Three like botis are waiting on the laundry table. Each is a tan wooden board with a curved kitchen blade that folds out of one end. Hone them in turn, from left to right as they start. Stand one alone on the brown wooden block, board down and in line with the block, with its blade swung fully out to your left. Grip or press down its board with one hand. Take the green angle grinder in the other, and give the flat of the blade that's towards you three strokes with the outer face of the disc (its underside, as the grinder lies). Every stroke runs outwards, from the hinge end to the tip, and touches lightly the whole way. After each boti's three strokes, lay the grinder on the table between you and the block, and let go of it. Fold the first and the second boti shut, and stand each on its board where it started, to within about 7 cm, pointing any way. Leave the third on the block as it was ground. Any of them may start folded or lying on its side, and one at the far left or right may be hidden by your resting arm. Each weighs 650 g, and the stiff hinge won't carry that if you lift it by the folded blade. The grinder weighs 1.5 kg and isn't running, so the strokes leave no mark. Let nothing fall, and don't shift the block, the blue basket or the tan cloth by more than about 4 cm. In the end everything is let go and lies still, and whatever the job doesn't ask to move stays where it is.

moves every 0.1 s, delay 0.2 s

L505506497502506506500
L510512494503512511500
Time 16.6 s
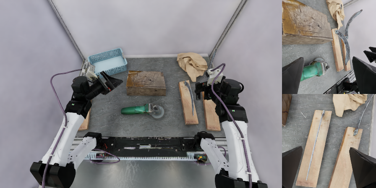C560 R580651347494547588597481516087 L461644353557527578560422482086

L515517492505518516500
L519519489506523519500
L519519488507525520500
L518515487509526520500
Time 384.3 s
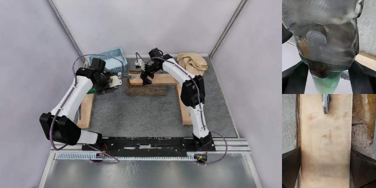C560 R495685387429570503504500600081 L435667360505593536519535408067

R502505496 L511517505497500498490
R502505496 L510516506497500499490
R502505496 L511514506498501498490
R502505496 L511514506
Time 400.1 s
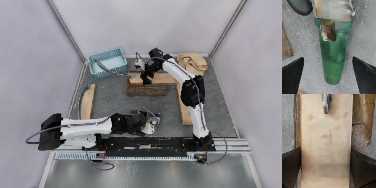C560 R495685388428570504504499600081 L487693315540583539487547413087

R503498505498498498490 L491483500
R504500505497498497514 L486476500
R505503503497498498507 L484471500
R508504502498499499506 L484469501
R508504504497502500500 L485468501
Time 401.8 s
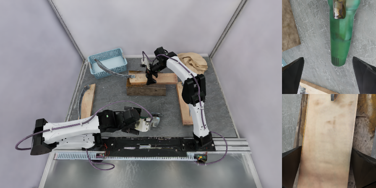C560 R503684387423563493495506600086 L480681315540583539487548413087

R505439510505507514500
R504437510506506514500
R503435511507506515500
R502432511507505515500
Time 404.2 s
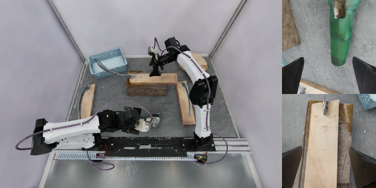C560 R507663390413550502502499600086 L480681315540583539487548413087

R501506500
R501502501
hold
hold
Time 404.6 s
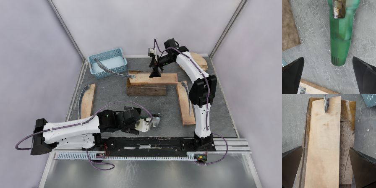C560 R507665390414551500502502600086 L480681315540583539487548413087

hold
hold
hold
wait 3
R500498500
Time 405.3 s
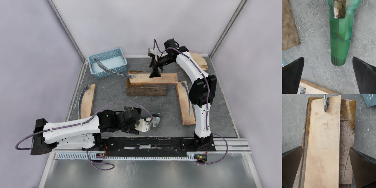C560 R507666390414551501502501600086 L480681315540583539487548413087

R500498500
R500498500
R500498500
R499497500
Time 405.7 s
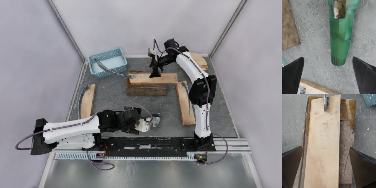C560 R507666390414551501502502600086 L480681315540583539487548413087

R499498500
R500498500
R500498501
R500498501
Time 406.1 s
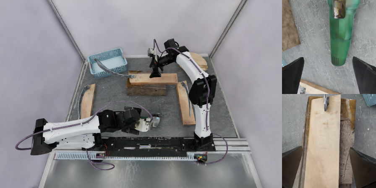C560 R507666390414551501502502600086 L480681315540583539487548413087

R499498500
R499498500
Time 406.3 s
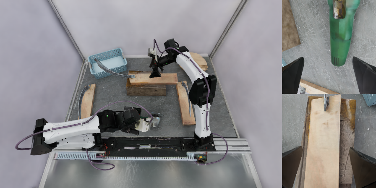C560 R507666390414551501502502600086 L480681315540583539487548413087

done
